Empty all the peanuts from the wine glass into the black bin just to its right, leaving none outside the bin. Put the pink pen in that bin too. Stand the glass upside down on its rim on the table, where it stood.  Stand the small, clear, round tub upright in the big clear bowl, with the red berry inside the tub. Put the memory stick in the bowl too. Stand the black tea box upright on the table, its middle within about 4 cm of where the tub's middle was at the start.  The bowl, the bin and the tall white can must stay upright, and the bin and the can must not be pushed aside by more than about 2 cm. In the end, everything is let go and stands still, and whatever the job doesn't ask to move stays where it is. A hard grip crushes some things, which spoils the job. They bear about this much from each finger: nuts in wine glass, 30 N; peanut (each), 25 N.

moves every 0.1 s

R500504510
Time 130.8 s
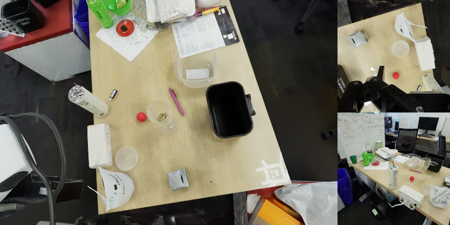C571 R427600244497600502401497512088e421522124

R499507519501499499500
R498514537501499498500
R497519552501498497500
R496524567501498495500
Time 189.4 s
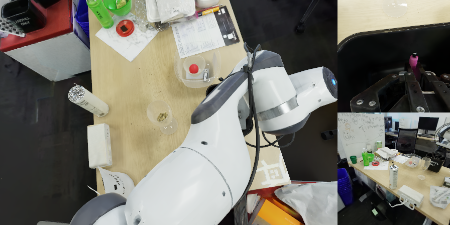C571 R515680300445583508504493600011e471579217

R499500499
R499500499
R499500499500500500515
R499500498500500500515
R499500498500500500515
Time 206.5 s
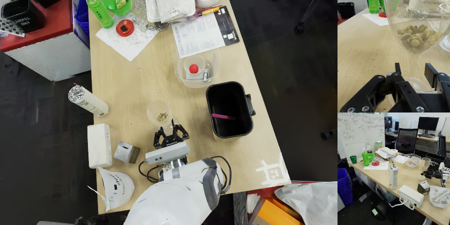C571 R463694300473527593596501527041e470562210

R498505503503500501460
R498505502503500500461
R499504502502500500471
R500502501502500499481
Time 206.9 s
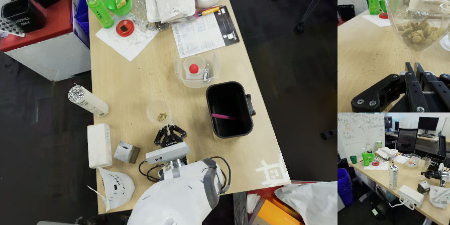C571 R462695301473525593596501527009e471563210

R501500500501500499491
R501500499500500499491
R501500499500500499491
hold
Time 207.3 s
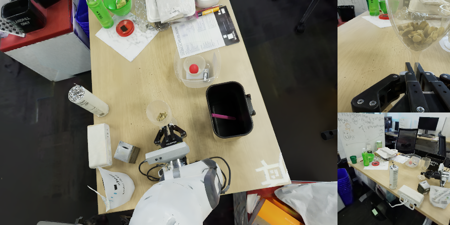C571 R462695301473524593596500527009e471564210

hold
hold
hold
R501494499
R501488499499501501491
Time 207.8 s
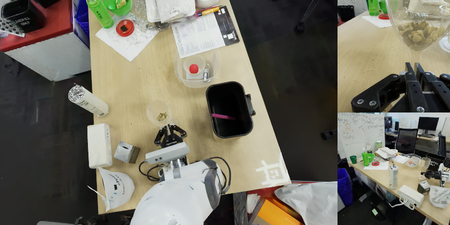C571 R462695301474524593596500527009e472564210

R503477501498502503491
R504466502498504506491
R508460504496509514491
R510459505494512521491
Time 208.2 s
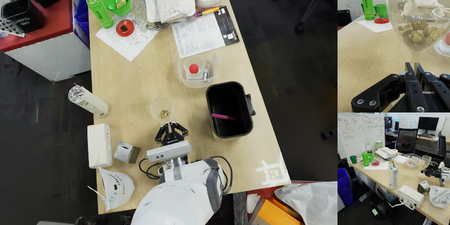C571 R465691303477523595597506522009e472561208

R512460507494516529491
R514462509494518534491
R514462511495519538491
R515462512497519540491
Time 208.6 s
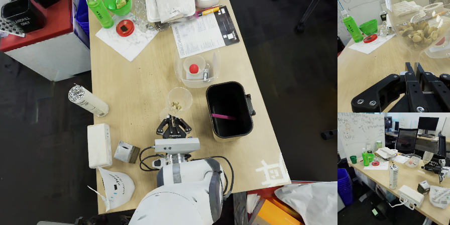C571 R470682307488520597593538504009e472557205

R514460514499519541491
R514459514501519541491
R513457515503518541491
R512457515505518540491
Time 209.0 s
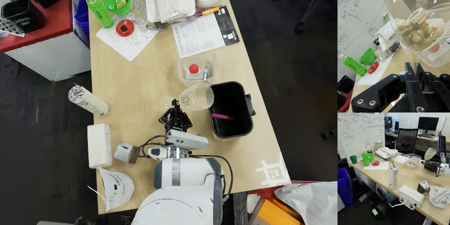C571 R476673313501514599570571490009e474555201

R512456514507516540491
R512455513510515540491
R511453510513513540491
R511452508515511540491
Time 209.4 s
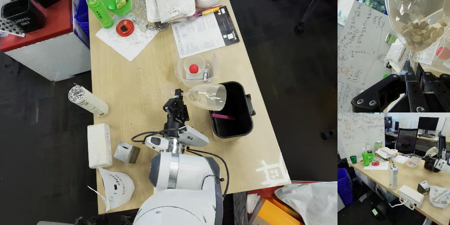C571 R481662319513506599535593490009e476553197

R508454502515507537491e511492478
R505457497515503534491e513493476
R505459492514501531491
R505461489515499530491
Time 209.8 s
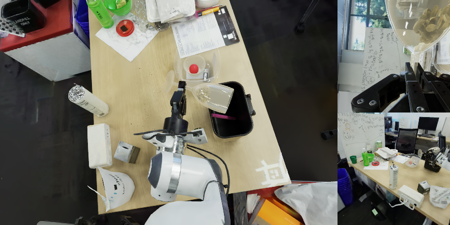C571 R485651319519496598503600504009e480552191

R504461488515497529491
R504460487515497529491
R506459486515496528491e510493472
R508459485515496528491e510493471
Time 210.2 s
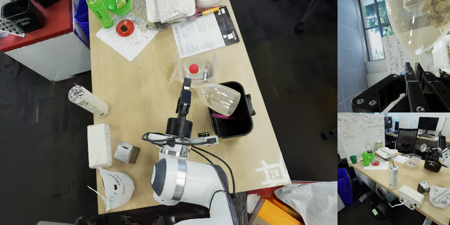C571 R490640317521486597476595519009e483552184

R511460483515495528491
R513464482516495528491
R514468481516495528491
R515471481516495528491
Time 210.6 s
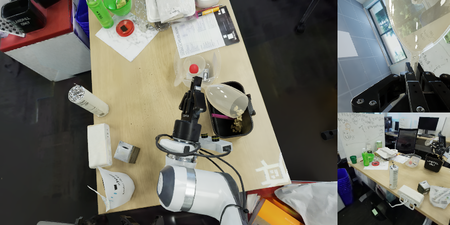C571 R497630312525477594451581532009e487551175

R517474481516495528491
R518476481516494528491
R519478481516494528491
R520479481516494527491
